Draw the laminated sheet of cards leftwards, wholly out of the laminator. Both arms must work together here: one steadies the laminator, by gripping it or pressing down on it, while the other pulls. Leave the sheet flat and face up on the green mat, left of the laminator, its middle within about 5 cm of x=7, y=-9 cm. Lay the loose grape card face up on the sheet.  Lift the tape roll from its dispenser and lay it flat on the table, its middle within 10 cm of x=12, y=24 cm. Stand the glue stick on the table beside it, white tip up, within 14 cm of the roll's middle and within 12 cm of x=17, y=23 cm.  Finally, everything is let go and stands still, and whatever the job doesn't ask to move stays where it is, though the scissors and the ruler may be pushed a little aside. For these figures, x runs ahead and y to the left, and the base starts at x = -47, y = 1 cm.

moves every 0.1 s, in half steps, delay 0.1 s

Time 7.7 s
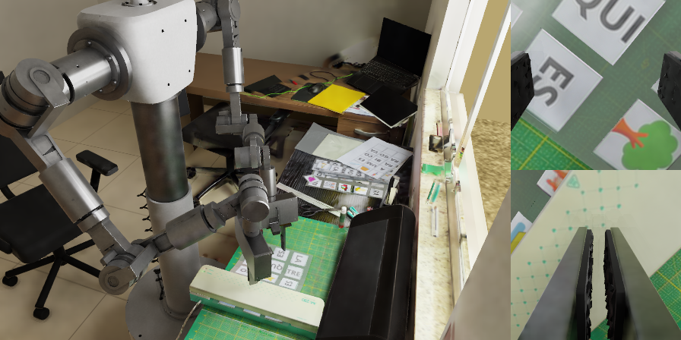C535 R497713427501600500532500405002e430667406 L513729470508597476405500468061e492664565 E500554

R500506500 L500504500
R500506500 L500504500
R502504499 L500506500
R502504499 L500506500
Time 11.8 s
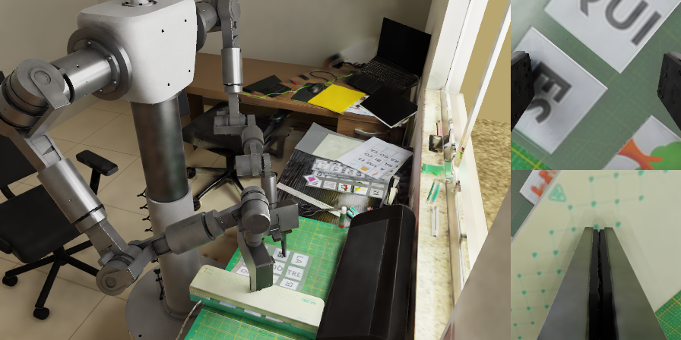C535 R498721426501600500532500405000e428668406 L514735470508597476405500468061e490664565 E500554

R500504500 L509502527
R500504500 L509502529
L509502529
L509502529
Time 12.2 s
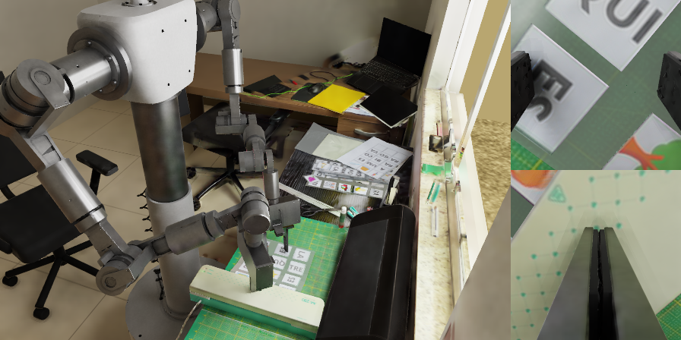C535 R498721426501600500532500405000e428668406 L516735475508597476405500468061e491666570 E500554

L508502520
L508502520
L508502525
L509504527
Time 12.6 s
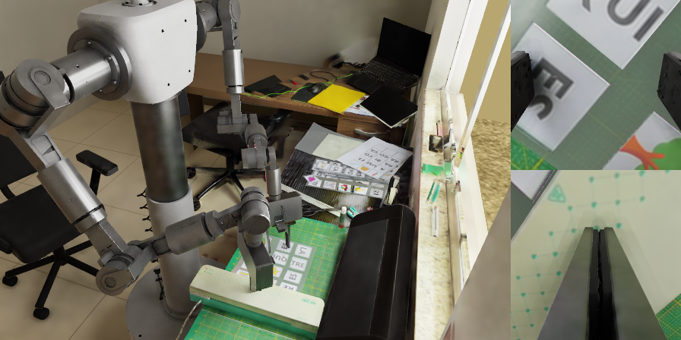C535 R498721426501600500532500405000e428668406 L518735480508597476405500468061e492668574 E500554

L509502529
L510502530
L509504529e490510519
L509502527e490510517
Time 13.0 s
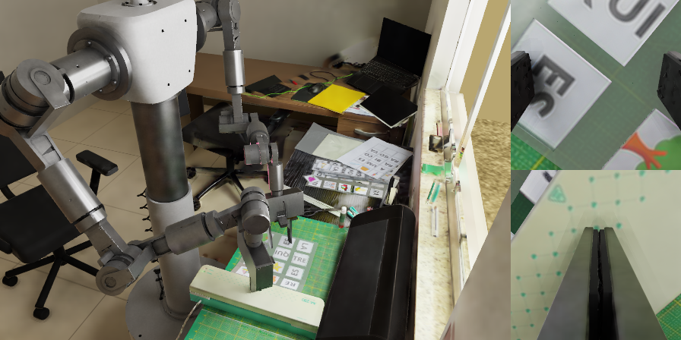C535 R498721426501600500532500405000e428668406 L520735486508597475405500468061e493670579 E500554

L504502520
L506504521
L509502527
L509502529
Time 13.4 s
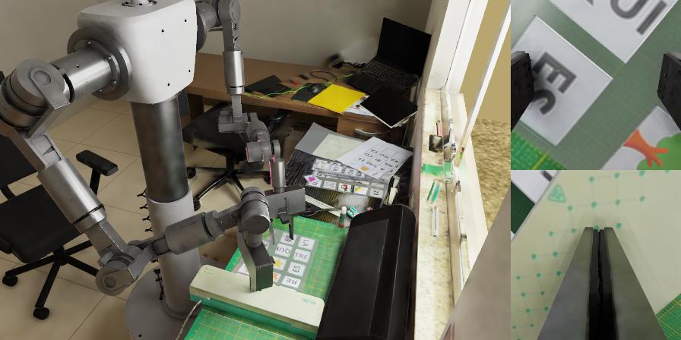C535 R498721426501600500532500405000e428668406 L522735490508597475405500468061e492671583 E500554

L509504529
L510502530
L508502531
L508504529
